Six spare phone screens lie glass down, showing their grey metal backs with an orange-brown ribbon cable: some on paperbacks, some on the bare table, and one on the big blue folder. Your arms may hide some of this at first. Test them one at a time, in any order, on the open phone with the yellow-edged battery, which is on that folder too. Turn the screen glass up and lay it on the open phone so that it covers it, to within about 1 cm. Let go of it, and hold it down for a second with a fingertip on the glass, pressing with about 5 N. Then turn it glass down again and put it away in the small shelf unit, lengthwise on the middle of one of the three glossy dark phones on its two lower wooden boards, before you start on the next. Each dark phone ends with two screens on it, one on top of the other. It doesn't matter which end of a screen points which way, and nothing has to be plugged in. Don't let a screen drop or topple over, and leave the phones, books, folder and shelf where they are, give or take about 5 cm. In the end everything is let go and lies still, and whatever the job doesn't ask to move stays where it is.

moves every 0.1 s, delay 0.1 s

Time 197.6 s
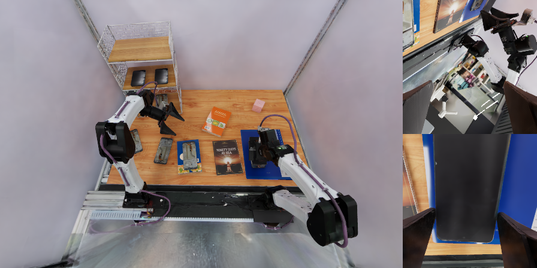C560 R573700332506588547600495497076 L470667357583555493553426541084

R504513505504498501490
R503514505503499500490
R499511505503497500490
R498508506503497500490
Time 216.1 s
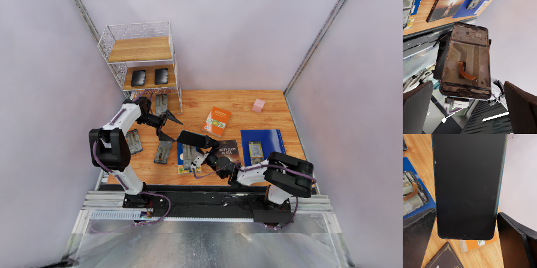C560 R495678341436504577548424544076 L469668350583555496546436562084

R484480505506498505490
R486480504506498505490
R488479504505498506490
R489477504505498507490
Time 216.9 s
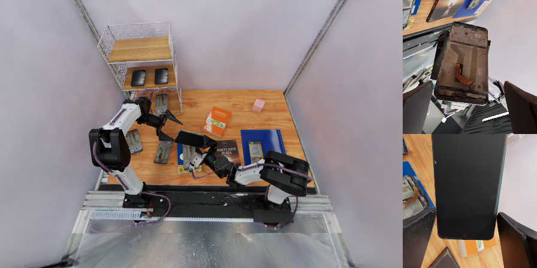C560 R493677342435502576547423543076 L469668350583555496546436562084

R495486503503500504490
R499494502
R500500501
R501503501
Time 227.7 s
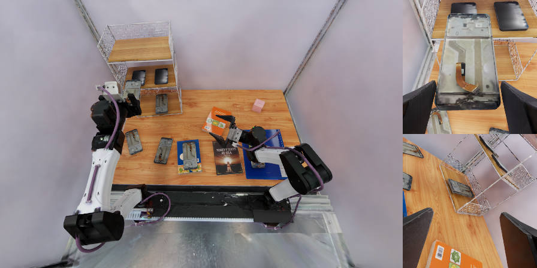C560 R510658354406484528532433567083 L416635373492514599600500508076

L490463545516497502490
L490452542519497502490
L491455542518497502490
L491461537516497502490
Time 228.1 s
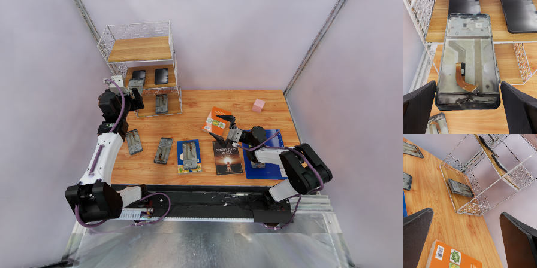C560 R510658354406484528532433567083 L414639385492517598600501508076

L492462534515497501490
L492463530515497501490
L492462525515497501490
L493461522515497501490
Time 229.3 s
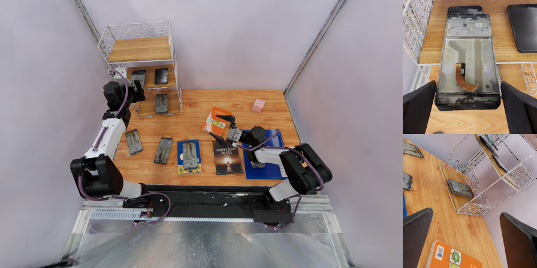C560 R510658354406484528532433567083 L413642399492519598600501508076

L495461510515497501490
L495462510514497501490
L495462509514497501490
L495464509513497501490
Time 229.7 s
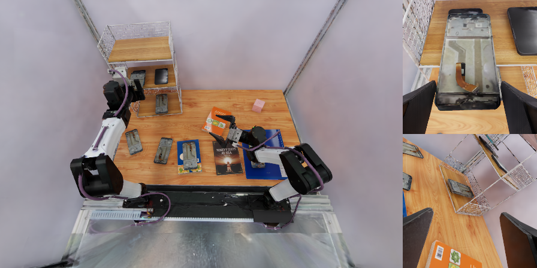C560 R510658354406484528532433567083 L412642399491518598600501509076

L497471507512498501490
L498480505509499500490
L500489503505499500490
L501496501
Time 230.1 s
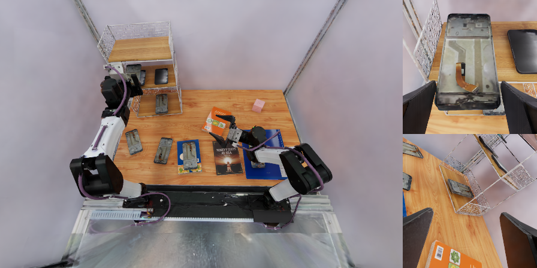C560 R510658354406484528532433567083 L411633401489507599599502511076

L501499500
hold
L502502500
L502502500
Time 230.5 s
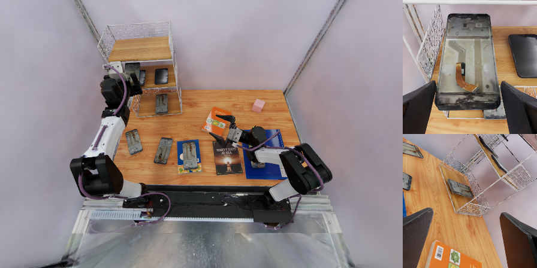C560 R510658354406484528532433567083 L411632401488505599599502512076

L502502500
L502502500
L502502500
L502502500
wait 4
L500504503
L500506506498501500490
L499510514496501499490
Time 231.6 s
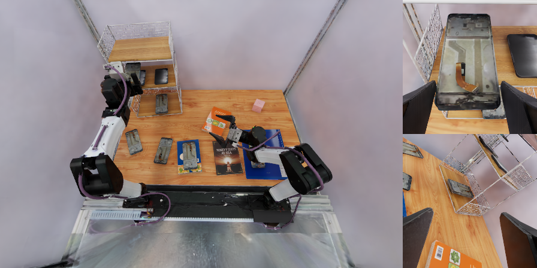C560 R510658354406484528532433567083 L411632402488506599599501512076

L498513521495501499490
L498516526495501499490
L498519527494502499490
L499515518495502499490
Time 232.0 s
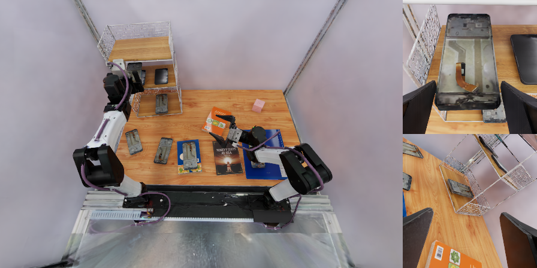C560 R510658354406484528532433567083 L410636409488510599599501512076

L499510516497502500490
L499505514
L499501512
L499504510
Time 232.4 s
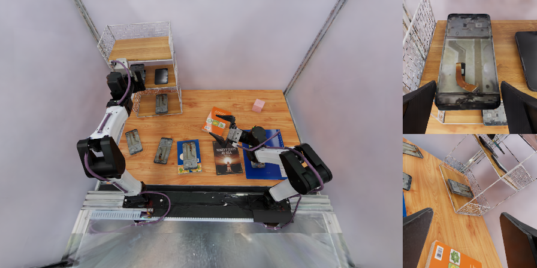C560 R510658354406484528532433567083 L410640414489514598599501511076

L499506507
L499505505
L499504504
L500502503
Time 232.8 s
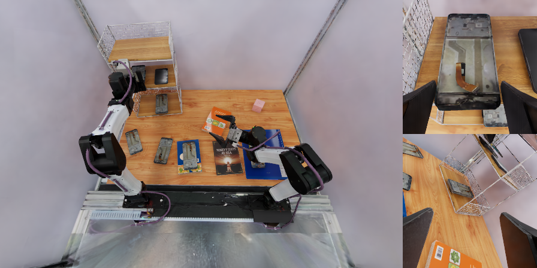C560 R510658354406484528532433567083 L410644417489516598599501511076

L500504502
L500509501501501500490
L500513500
L500516499
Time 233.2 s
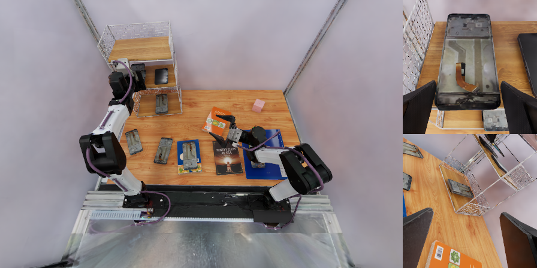C560 R510658354406484528532433567083 L409643417489513598599501511076

L500516498498501500490
L500514499
L500511499
L500510499
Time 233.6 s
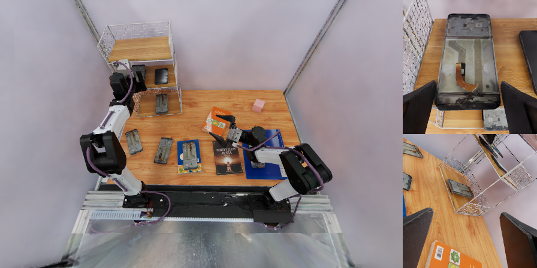C560 R510658354406484528532433567083 L409644417489514598599501511076

L500510498
L500510498
L500509498
L500505499
hold
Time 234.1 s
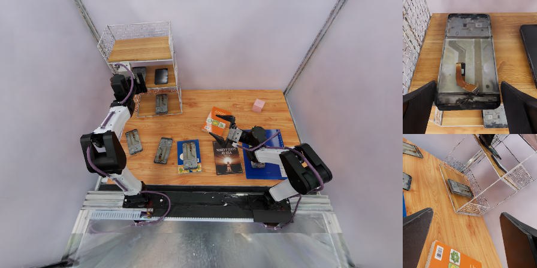C560 R510658354406484528532433567083 L410647417490515598599501510076

hold
hold
L498500500
hold
R502502505495502499500 L499500500500500500514
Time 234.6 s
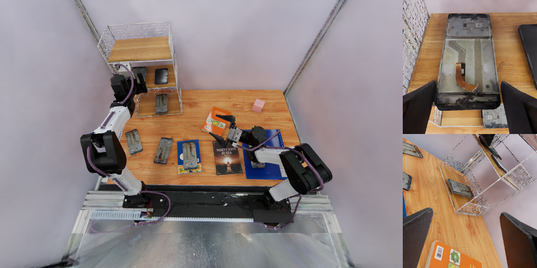C560 R510658354406484528532433567083 L410647417490515598600501510076

R505504510489505498500 L499500500500500500509
R507492513491506499500 L499500500500500500508
R508479512494506501500
R506477507498504502500 L500498499
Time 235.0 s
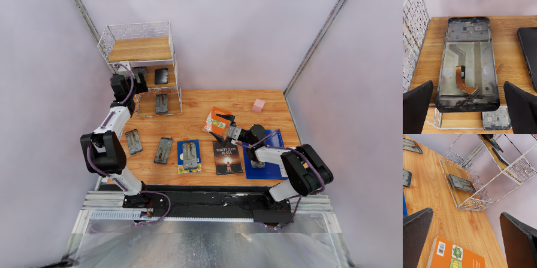C560 R510659356406486532533435569083 L410646417490513599600501510084

R504485503498502501500 L500492499
R502497500496500500500 L500483494
R501501499496500500500 L500473490500500500500
R501499499497499500500 L500475479499500500500
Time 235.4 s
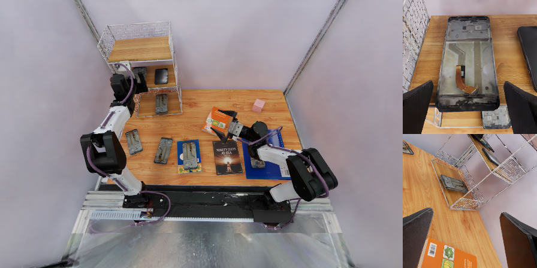C560 R512653358408485535536435567083 L410646417491515598600500509084

R500497498 L500479468498499500500
R500496498 L499478455
R500496498 L497481447
R499497498 L497488454
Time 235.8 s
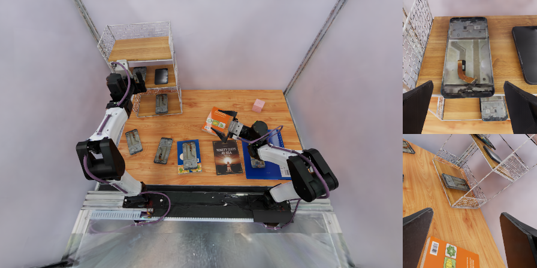C560 R512653359408486536536437569083 L411640410491515598600500509084

L502494456496498500500
R499501498 L509500457495498500500
L512507457493498500500
L517513458492497501500
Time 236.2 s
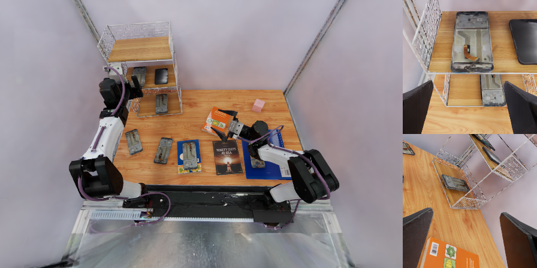C560 R512653358408486536536437569083 L411637397489515598599500511084

L524517461491497501500
L525524465490497501500
L525530467488496501500
L523532468487495501500
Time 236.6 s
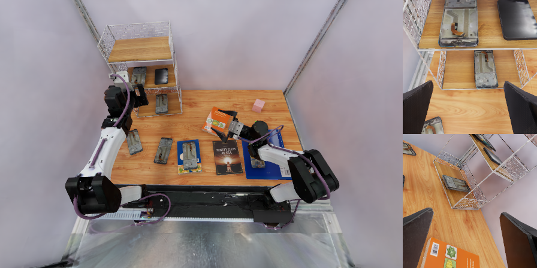C560 R512653358407486535536437569083 L419640387490519598600502510084

L525533468487494501500
L516525475490494501500
L514524474490493501500
L514525472490493501500
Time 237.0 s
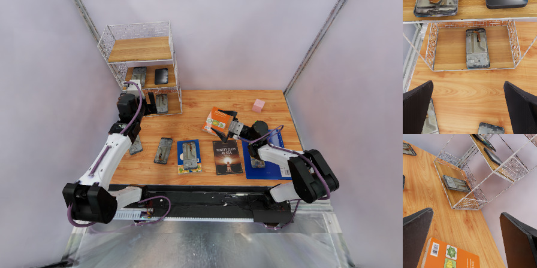C560 R512653358407486535536437569083 L428647381490528595599505510084

L521528468489494501500
L515523473491495501500
L513522473491494501500
L513524472491493502500
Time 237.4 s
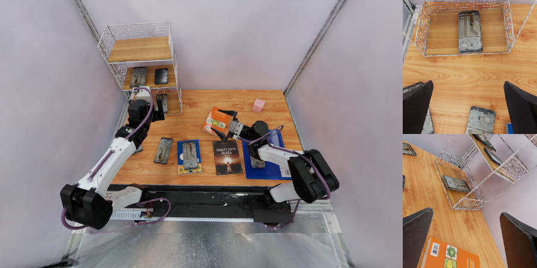C560 R512653358407486535536437569083 L436652375489534593599506509084

L521528467489494502500
L516523472491495502500
L512522472491494502500
L512523471491493502500
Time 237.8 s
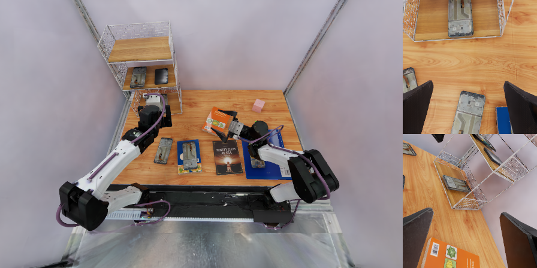C560 R512653358407486535536437569083 L444659368489541591599507509084

L519527467490494503500
L513524471491495503500
L511526472491494504500
L510529472490494505500
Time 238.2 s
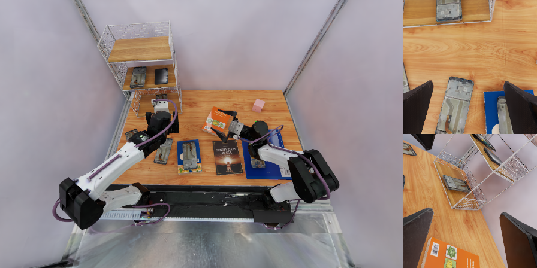C560 R512653358407486535536437569083 L453663361490546588599507508084

L518532468489495505500
L512527473491496505500
L510524473491495506500
L510521473492494506500
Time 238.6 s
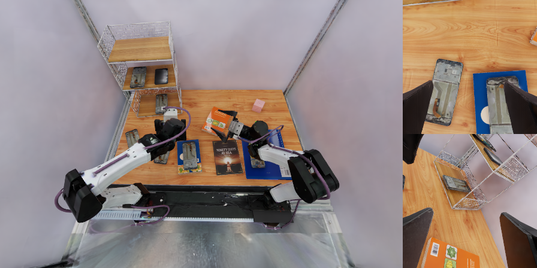C560 R512653358407486535536437569083 L461670354491553584599508506084

L517523469492495506500
L512516476494495505500
L511512477495495505500
L511509477495495505500
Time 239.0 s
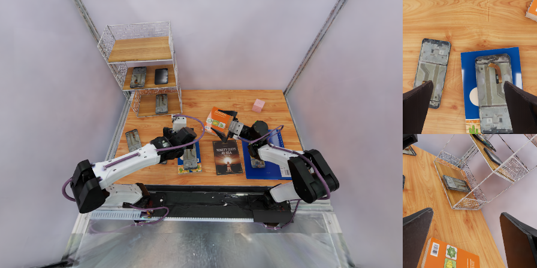C560 R512653358407486535536437569083 L469678347490560580599511504084

L519512474495496506500
L512510478496496506500
L512511479496497506500
L513510481497497506500
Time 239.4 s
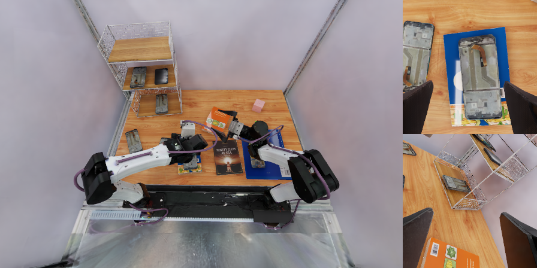C560 R512653358407486535536437569083 L477684339490565575599512502084

L522510479497499505500
L516508483498500506500
L511512486498500505500
L507513489499500503500
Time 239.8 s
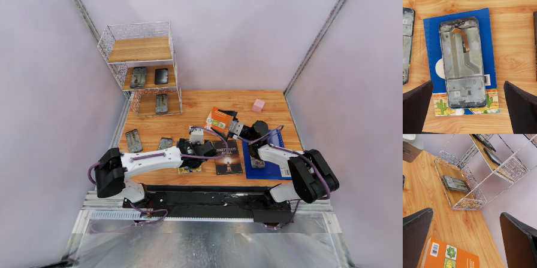C560 R512653358407486535536437569083 L486689334491569572599514500084

L506510492
L499513493500501503500
L491514495500500503500
L485515496499499504500
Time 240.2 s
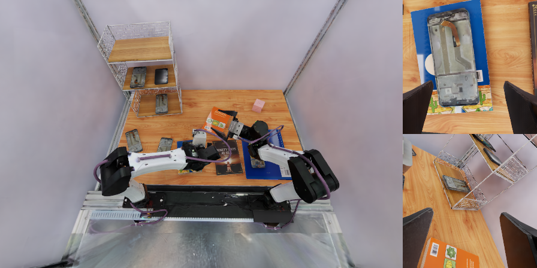C560 R512653358407486535536437569083 L489692332492569572599513499084

L483513496499499505500
L486506498500499504500
L486505498500499504500
L484504498500499505500
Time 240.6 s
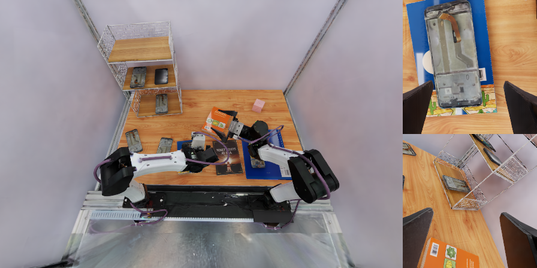C560 R512653358407486535536437569083 L488697331492570571599513498084

L482504497500499505500
L482504497500499506500
L482503497500499506500
L484500499500499505500
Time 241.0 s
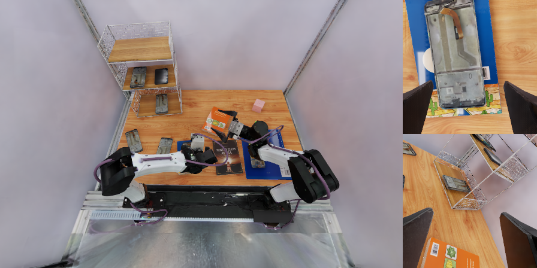C560 R512653358407486535536437569083 L486699330491571570599514498084

L485498499500499505500
L486497499500499505500
L486496499501499505500
L486496499501499504500
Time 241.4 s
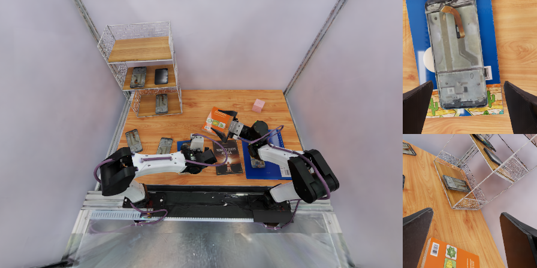C560 R512653358407486535536437569083 L485700330491571570599515498084

L486496499501499505500
L487496499501499505500
L490496500501499504500
L492498501501499504500
L495498502
